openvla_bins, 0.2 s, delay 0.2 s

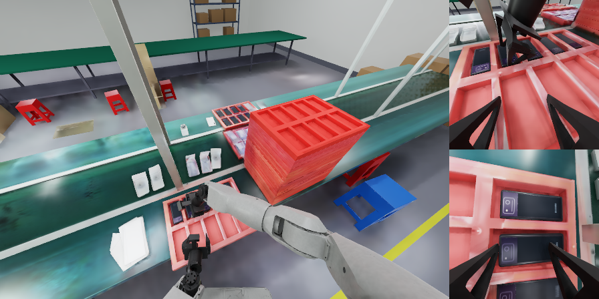R -192 335 854, -51 65 57, -41 -76 50, 87. L -132 433 752, -6 -30 95, 100 -3 5, 80. Base. Camera 883, 0 -69 -72

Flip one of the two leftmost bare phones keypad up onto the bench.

128 131 120 117 129 122 245 128 128 128 128 128 128 227 128 128 128
